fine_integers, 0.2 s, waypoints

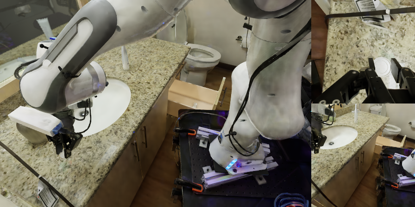R -108 589 94, -39 13 -91, 33 94 0, 32. Camera -356 276 608, 68 4 -73, 6 -100 0
-10765,58924,9367,-4553,-26821,-955,3153

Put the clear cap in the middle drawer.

-8184,59162,9072,-4651,-26950,-1169,0
